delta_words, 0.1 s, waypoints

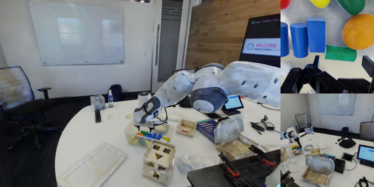R 47 642 878, 5 98 19, -98 0 22, 84. Camera 679, 1 36 93, 100 -2 0

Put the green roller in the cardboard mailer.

R left 1 down 9 away 2 tipaway 0 close 1
